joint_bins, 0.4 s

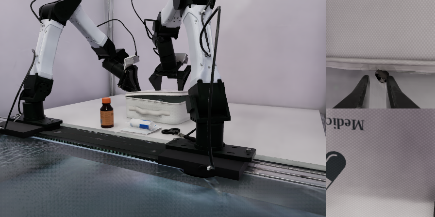R joints 43 112 90 -47 18 40, 338 -36 108, 46 1 -89, 0 -100 0, 85. L joints -7 109 68 -27 56 79, 386 138 88, 11 -86 -51, -97 1 -24, 11. Camera -570 -490 237, 87 46 -19, 47 -88 0

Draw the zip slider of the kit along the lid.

128 128 128 128 128 128 254 125 103 95 150 119 121 23
